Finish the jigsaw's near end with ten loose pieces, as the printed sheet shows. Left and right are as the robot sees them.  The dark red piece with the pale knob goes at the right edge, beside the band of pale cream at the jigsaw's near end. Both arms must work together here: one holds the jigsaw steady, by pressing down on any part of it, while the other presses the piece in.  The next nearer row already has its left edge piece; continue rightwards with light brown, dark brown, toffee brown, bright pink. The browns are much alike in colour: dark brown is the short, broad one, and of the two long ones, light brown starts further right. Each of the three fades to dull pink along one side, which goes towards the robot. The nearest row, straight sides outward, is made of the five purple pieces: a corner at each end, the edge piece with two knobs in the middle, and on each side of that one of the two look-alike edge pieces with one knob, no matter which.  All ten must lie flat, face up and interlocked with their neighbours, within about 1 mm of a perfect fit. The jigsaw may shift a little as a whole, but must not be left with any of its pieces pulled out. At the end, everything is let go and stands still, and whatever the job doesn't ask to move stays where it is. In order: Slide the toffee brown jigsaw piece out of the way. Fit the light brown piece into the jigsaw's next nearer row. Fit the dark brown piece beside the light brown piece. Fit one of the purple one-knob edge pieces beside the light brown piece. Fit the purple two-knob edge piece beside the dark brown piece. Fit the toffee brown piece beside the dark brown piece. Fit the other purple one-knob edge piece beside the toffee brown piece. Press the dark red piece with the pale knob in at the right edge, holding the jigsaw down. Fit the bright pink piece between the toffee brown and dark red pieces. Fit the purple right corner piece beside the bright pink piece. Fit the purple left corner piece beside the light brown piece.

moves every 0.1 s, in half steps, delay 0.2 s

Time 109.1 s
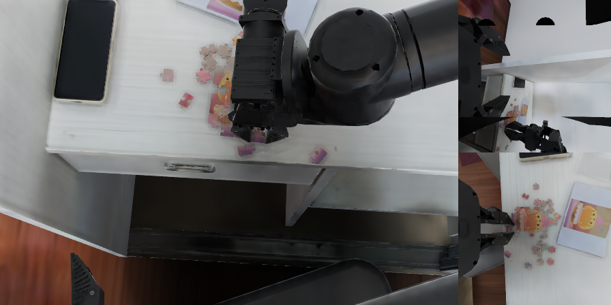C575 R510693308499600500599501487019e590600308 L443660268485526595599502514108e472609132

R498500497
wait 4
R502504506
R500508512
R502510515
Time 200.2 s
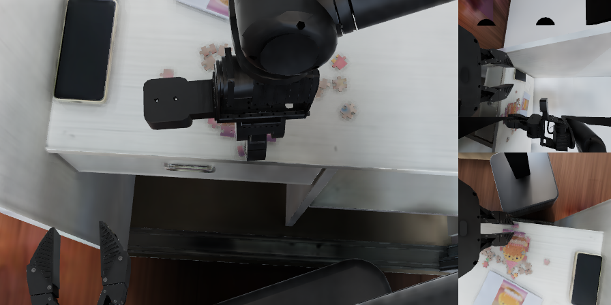C575 R508693307500600500489500599020e571584313 L457663272486526595599502514050e445612136

R488500489500488500500
R491500494502490499500
R494500494
hold
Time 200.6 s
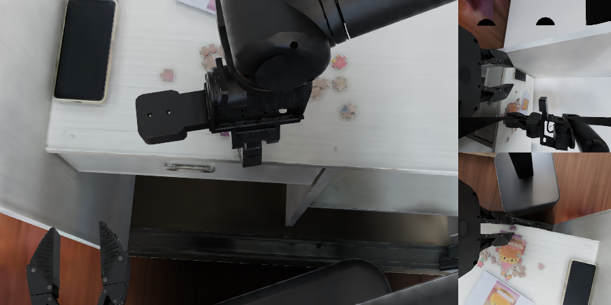C575 R506692305500600500483500599020e569583313 L457663272486526595599502514050e445612136

hold
hold
R500514500
R497526499500502500500
R498528497
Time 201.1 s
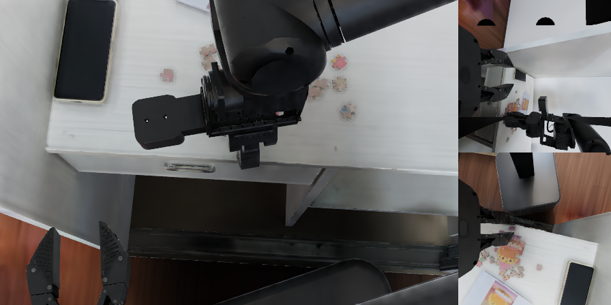C575 R506694305500600500483500598020e568584313 L457663272486526595599502514050e445612136

R499522498
R500516500
R501512497
R501508497
